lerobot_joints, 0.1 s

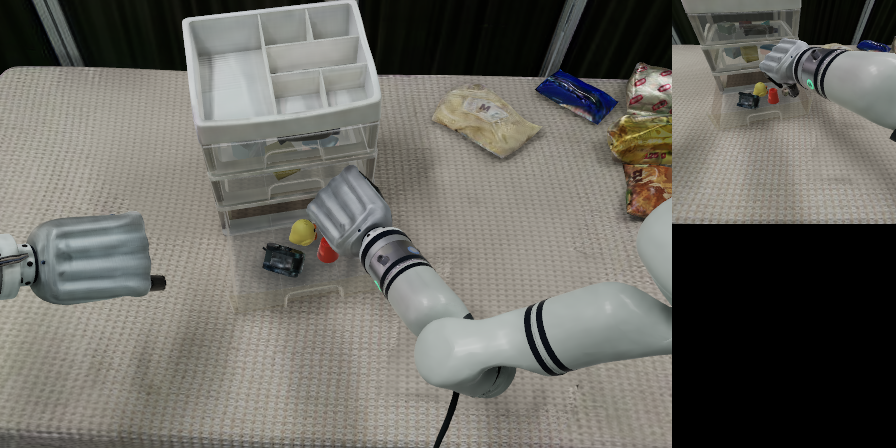R joints 66 -114 11 -71 -33 58 -78, 465 -6 26, 13 3 -99, 69 71 11, 26, tips -21 102 110, -40 126 136, -36 84 80, -50 86 65, -64 81 48. L joints -64 -61 38 -100 97 69 42, 325 253 108, 17 16 -97, 31 -94 -11, 33, tips -3 96 118, 16 125 146, 18 85 84, 34 85 74, 52 85 66. Camera 2 -1 712, 57 2 -82, 5 -100 1
{"right_j1.pos": 66.4, "right_j2.pos": -113.5, "right_j3.pos": 11.3, "right_j4.pos": -71.2, "right_j5.pos": -32.7, "right_j6.pos": 57.8, "right_j7.pos": -77.7, "right_grip.pos": 25, "right_thumb_x.pos": -21.1, "right_thumb_y.pos": 102.1, "right_thumb_z.pos": 110.0, "right_index_x.pos": -40.3, "right_index_y.pos": 125.8, "right_index_z.pos": 136.4, "right_middle_x.pos": -36.3, "right_middle_y.pos": 83.5, "right_middle_z.pos": 79.7, "right_ring_x.pos": -49.7, "right_ring_y.pos": 85.7, "right_ring_z.pos": 64.9, "right_little_x.pos": -63.9, "right_little_y.pos": 80.7, "right_little_z.pos": 48.1, "left_j1.pos": -64.1, "left_j2.pos": -60.9, "left_j3.pos": 38.0, "left_j4.pos": -99.8, "left_j5.pos": 96.8, "left_j6.pos": 68.5, "left_j7.pos": 42.5, "left_grip.pos": 32, "left_thumb_x.pos": -3.4, "left_thumb_y.pos": 95.8, "left_thumb_z.pos": 118.4, "left_index_x.pos": 15.8, "left_index_y.pos": 124.6, "left_index_z.pos": 146.0, "left_middle_x.pos": 18.3, "left_middle_y.pos": 85.0, "left_middle_z.pos": 83.7, "left_ring_x.pos": 34.1, "left_ring_y.pos": 85.3, "left_ring_z.pos": 74.1, "left_little_x.pos": 52.0, "left_little_y.pos": 84.9, "left_little_z.pos": 65.6}

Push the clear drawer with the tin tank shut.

{"right_j1.pos": 66.5, "right_j2.pos": -113.4, "right_j3.pos": 11.3, "right_j4.pos": -71.4, "right_j5.pos": -32.7, "right_j6.pos": 57.8, "right_j7.pos": -77.8, "right_grip.pos": 31, "right_thumb_x.pos": -21.0, "right_thumb_y.pos": 102.2, "right_thumb_z.pos": 109.8, "right_index_x.pos": -40.3, "right_index_y.pos": 125.4, "right_index_z.pos": 136.3, "right_middle_x.pos": -36.3, "right_middle_y.pos": 83.5, "right_middle_z.pos": 79.7, "right_ring_x.pos": -49.7, "right_ring_y.pos": 85.7, "right_ring_z.pos": 64.9, "right_little_x.pos": -63.9, "right_little_y.pos": 80.7, "right_little_z.pos": 48.1, "left_j1.pos": -64.1, "left_j2.pos": -60.9, "left_j3.pos": 38.0, "left_j4.pos": -99.8, "left_j5.pos": 96.8, "left_j6.pos": 68.5, "left_j7.pos": 42.5, "left_grip.pos": 38, "left_thumb_x.pos": -3.6, "left_thumb_y.pos": 96.0, "left_thumb_z.pos": 117.7, "left_index_x.pos": 15.8, "left_index_y.pos": 123.8, "left_index_z.pos": 145.7, "left_middle_x.pos": 18.3, "left_middle_y.pos": 85.0, "left_middle_z.pos": 83.7, "left_ring_x.pos": 34.1, "left_ring_y.pos": 85.3, "left_ring_z.pos": 74.1, "left_little_x.pos": 52.0, "left_little_y.pos": 84.9, "left_little_z.pos": 65.6}
